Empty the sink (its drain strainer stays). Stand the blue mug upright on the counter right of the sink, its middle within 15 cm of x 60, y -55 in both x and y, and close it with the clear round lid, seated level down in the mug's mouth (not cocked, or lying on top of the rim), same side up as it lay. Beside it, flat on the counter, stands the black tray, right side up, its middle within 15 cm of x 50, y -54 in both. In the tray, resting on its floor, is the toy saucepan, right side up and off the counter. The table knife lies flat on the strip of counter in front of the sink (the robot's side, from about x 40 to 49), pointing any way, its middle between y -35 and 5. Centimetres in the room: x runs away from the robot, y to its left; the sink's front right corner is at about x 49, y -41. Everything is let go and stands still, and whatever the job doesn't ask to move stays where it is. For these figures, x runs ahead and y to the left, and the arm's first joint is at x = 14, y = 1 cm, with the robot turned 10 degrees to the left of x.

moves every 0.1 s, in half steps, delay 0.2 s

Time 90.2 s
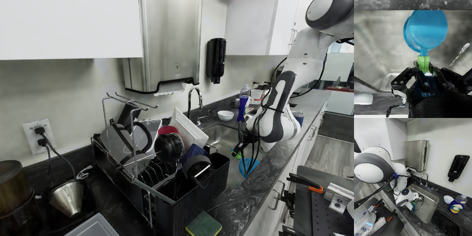C521 R577628445468590530430499428036e626477397

R587420447481502475490
R597422444478502471490
R609426440476502469490
R615430441474504469490
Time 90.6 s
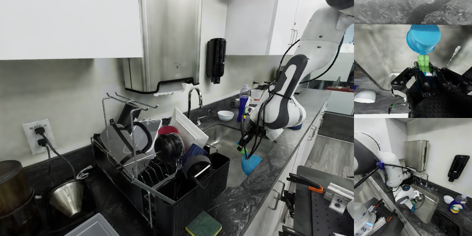C521 R584617442474594522432498427036e632464386

R619436449476504471490
R620440459478502473490
R594454469487502479490
R591458473487502481490
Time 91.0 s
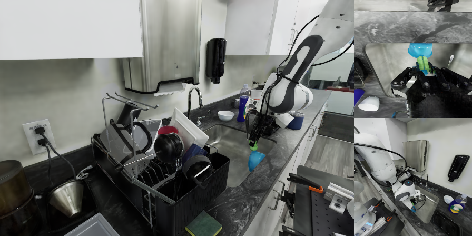C521 R597609437487599509431498428035e636454373

R595460471485502481490
R581466473487502485490
R589472471485502483490
R594480467485502483490
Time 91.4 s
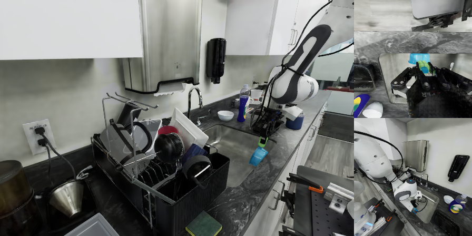C521 R609604435496600502431499428035e637450366

R600496458483502481490
R598506458485502481490
R578508466487502485490
R564516468491504486490
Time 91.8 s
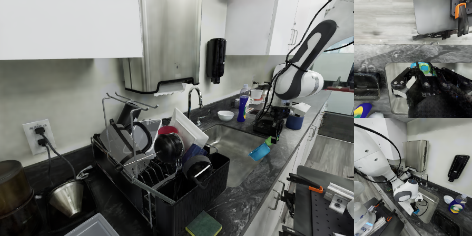C521 R620602431504600494431499427035e638449363

R550522471493504490490
R542526472494504492490
R533524474496506494490
R525524479496506496490
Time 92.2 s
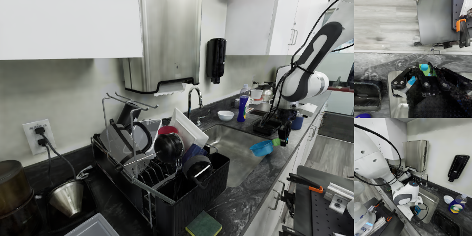C521 R628604428510599490432500427034e639449363

R519524483498506496490
R515524485
R513524487
R509524487
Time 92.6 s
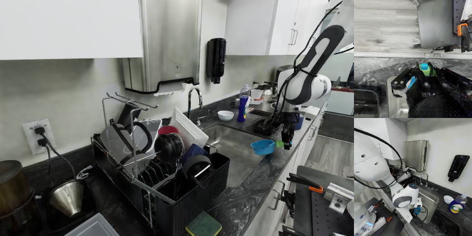C521 R631607426512599488432499427034e640450365

R507524490
R506522492504506502490
R502518494504504502490
R500514496504504502490
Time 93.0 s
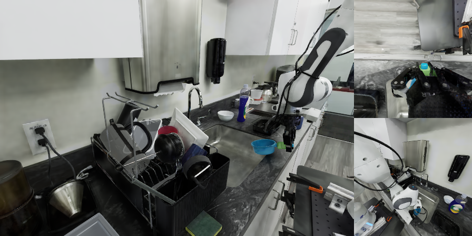C521 R633609424513598486432499427034e641451367

R498510498504504502490
R498508500504506502490
R496508500504504502490
R496506500
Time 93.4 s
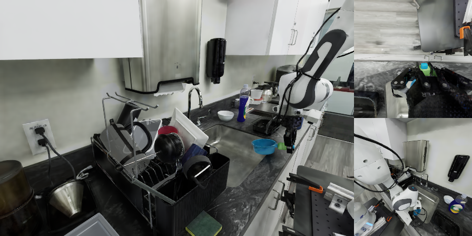C521 R634610423513598486432499427034e641451368

R496504500
hold
hold
hold
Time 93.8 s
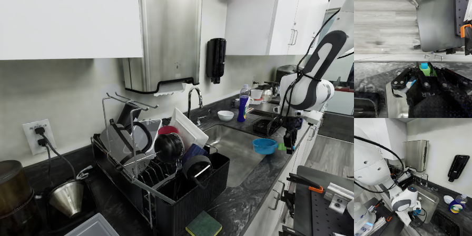C521 R634611423513598487431500428034e641451368

hold
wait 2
R497466514508510506490
R496434528515520513490
R496414540519532517490
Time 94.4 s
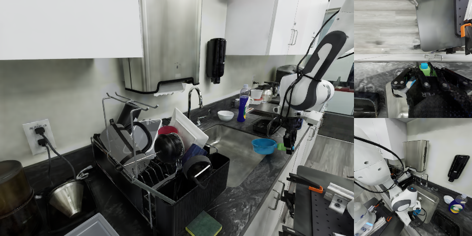C521 R633612423512599488430500428034e641451368

R501402546521534515490
R505414552519538509490
R505432554514540507490
R503456558508546504490
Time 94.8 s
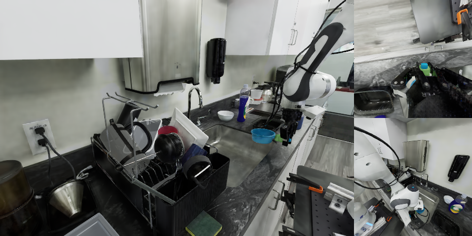C521 R631603431503600495419499441034e640448362

R500470568504550504490
R498482576500554502490
R498490580498554502490
R499496582496554502490
